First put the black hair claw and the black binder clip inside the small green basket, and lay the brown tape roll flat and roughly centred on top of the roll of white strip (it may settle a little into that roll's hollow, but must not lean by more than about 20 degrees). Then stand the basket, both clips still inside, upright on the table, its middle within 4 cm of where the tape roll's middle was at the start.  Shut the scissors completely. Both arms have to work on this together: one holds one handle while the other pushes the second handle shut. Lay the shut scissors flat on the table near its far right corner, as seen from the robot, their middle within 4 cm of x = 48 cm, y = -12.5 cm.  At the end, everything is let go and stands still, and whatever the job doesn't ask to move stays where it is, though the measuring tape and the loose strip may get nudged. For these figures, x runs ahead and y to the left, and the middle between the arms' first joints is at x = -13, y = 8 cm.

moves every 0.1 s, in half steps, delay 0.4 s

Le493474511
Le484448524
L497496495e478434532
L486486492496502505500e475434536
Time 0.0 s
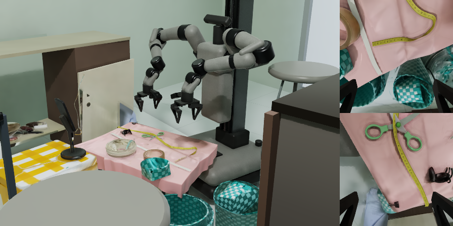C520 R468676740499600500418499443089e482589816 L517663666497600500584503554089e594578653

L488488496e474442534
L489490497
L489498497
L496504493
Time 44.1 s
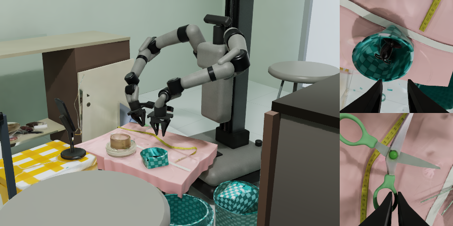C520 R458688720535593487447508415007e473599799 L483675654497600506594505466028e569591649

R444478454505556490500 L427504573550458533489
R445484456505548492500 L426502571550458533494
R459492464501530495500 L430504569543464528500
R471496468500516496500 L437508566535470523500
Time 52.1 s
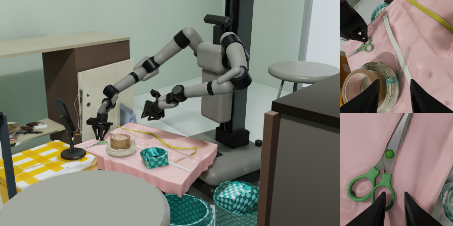C520 R404708712486594470409500542022e472621770 L467672697443569546582544535035e572606648

hold
R498494501
R500490500
R500480500
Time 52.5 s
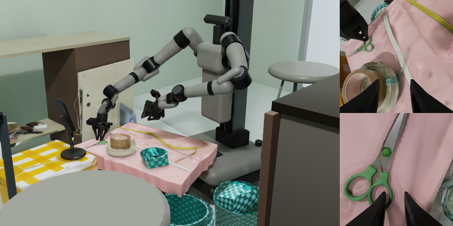C520 R404709712486595471409499542022e472621770 L467672697443569546582544535035e572606648

R503476498
R503458501
R505444501
R518426510500498500512
R531420523500498500512
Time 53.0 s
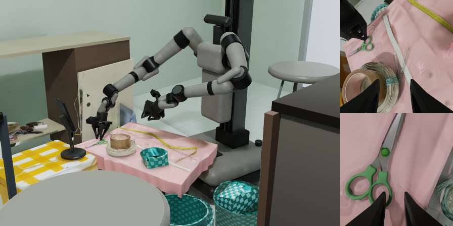C520 R404706713485594470409499543022e471620773 L467672697443569546582544535035e572606648

R541442536503500501516
R541464545503502501511
R541488536503500498509
R535506530
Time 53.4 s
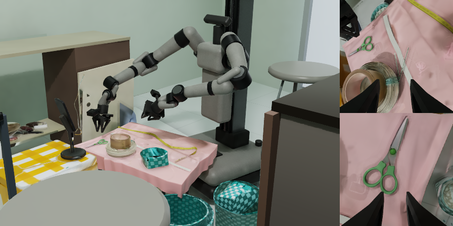C520 R408692713486594469409500541032e470616781 L467672697443569546582544535035e572606648

R522510517
R515506505
R510506501
R510506501
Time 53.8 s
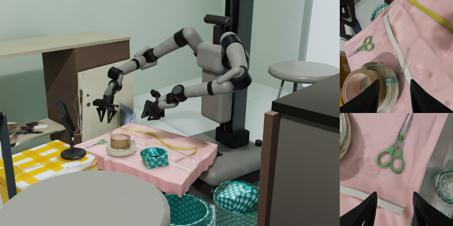C520 R413686719484594470409498542044e470612791 L467672697443569546582544535035e572606648

R510506501
R511506498
R509504499
R504502500
hold
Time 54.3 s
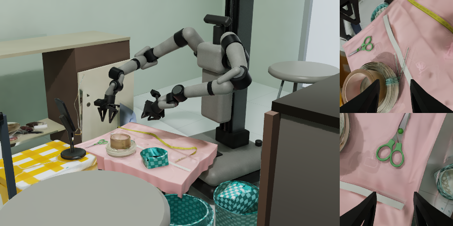C520 R414686720484594470409498542044e471612792 L467672697443569546582544535035e572606648

hold
hold
hold
hold
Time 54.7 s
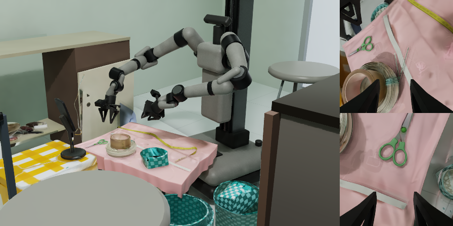C520 R415687720485594470409499542044e471612792 L467672697443569546582544535035e572606648

hold
hold
hold
hold
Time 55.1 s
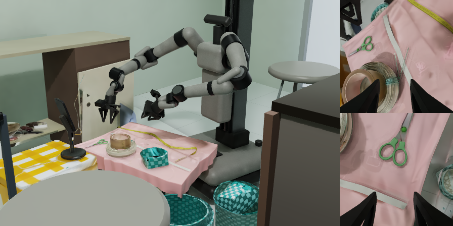C520 R415687720485594471409499542044e471612792 L467672697443569546582544535035e572606648

hold
hold
hold
hold
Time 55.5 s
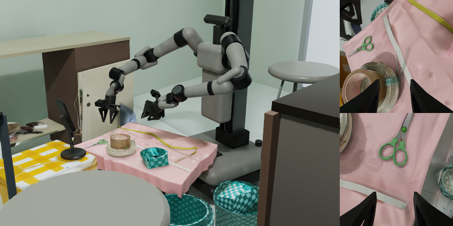C520 R415687720485594471409499542044e471612792 L467672697443569546582544535035e572606648

done
